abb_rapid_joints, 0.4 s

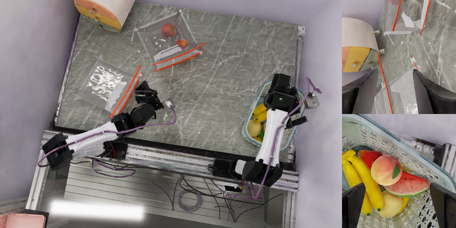R joints -7 83 84 -79 46 56, 244 -439 231, 5 -74 -67, -93 -27 23, 90. L joints -53 62 34 1 -39 44, 279 139 182, 92 -19 -35, -40 -41 -82, 51. Camera -52 -11 1371, 19 3 -98, 17 -99 0
T_ROB_R: MoveAbsJ [-7.1,83.4,84.1,-78.7,46.4,55.6], vmax, fine, tool0;
T_ROB_R: g_MoveTo 90.2;
T_ROB_L: MoveAbsJ [-53.3,61.8,34.5,0.7,-39.0,44.1], vmax, fine, tool0;
T_ROB_L: g_MoveTo 50.6;

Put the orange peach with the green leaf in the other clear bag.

T_ROB_R: MoveAbsJ [-6.9,84.3,84.7,-79.9,48.4,55.5], vmax, fine, tool0;
T_ROB_R: g_MoveTo 90.1;
T_ROB_L: MoveAbsJ [-77.1,69.8,46.3,-56.3,-67.1,-13.3], vmax, fine, tool0;
T_ROB_L: g_MoveTo 60.5;
